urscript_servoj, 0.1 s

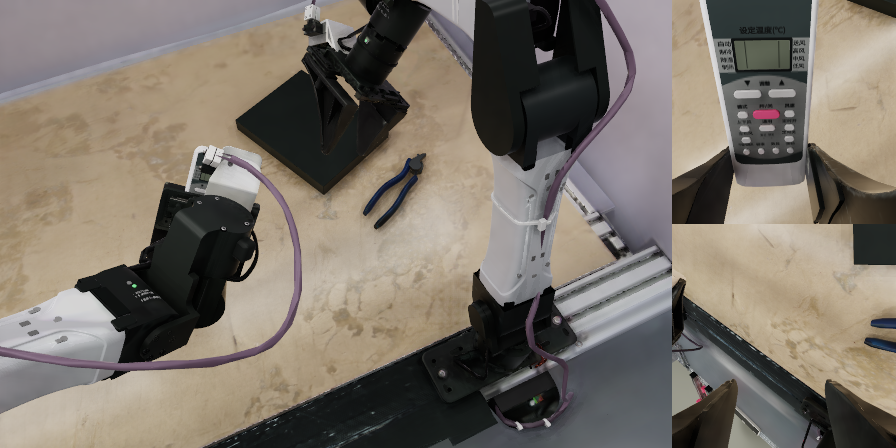R joints 1 107 91 -79 -36 -12, 296 -220 158, -7 61 -79, 12 -78 -62, 64. L joints -66 92 53 2 -44 -3, 263 -5 131, 86 -22 -46, -41 -83 -38, 54. Camera -133 -23 731, 48 -20 -86, -41 -91 -1
servoj([0.0194, 1.8634, 1.5799, -1.3835, -0.6299, -0.2148]) # right
rq_move(83) # right
servoj([-1.1461, 1.6026, 0.9206, 0.0374, -0.7687, -0.0492]) # left
rq_move(109) # left

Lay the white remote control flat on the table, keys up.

servoj([-0.0524, 1.7021, 1.3737, -1.0122, -0.4219, -0.3548]) # right
rq_move(114) # right
servoj([-1.0395, 1.7639, 1.1896, -0.4875, -0.5753, -0.4572]) # left
rq_move(140) # left
